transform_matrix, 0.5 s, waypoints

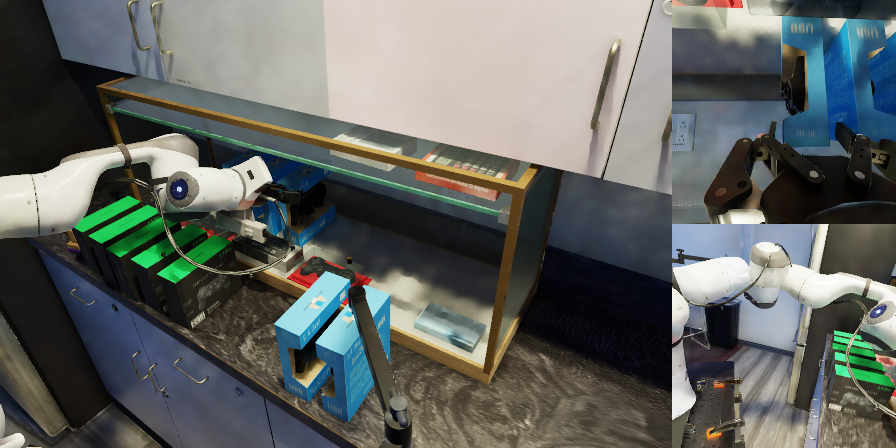R 780 -331 201, 78 -42 -47, 49 87 2, 81. Camera -252 -552 793, 83 8 -56, 6 -100 -6
matrix: -0.397 0.485 0.779 0.780 0.246 0.874 -0.419 -0.331 -0.884 0.025 -0.467 0.201; gripper: 0.081

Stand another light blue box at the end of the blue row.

matrix: -0.417 0.492 0.764 0.790 0.234 0.870 -0.433 -0.341 -0.878 -0.002 -0.478 0.189
